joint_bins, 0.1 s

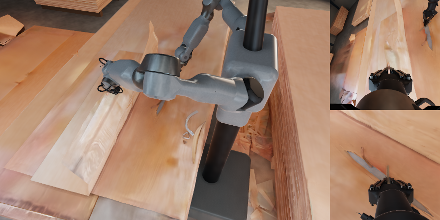R joints 39 34 -123 100 93 -15 5, 438 -286 12, 28 20 -94, 61 -79 1, 11. L joints 113 57 -64 -93 -62 10 20, 621 123 318, 47 -40 -79, -87 -4 -50, 9. Camera 93 829 1106, 20 -63 -75, -95 -30 0

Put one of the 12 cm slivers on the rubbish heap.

128 128 128 128 128 128 128 0 128 128 128 128 128 128 128 0
